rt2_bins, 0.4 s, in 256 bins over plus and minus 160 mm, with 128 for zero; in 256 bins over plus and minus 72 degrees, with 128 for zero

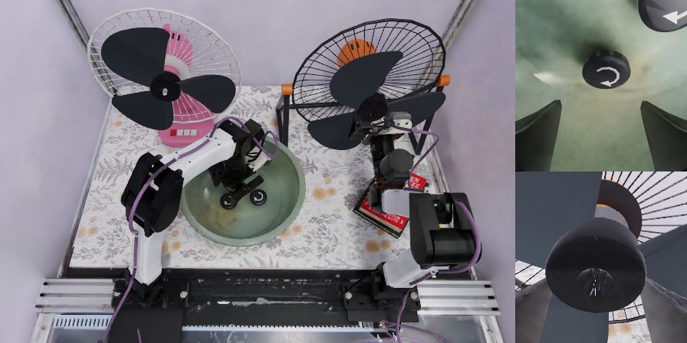R 436 -290 246, 96 6 28, 7 -100 -1, 84. L 278 110 81, -1 1 -100, -76 -64 0, 79. Camera -171 11 966, 51 1 -86, 1 -100 -1

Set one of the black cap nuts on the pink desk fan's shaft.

0 133 128 128 128 128 128 128 128 128 128 128 128 128 25
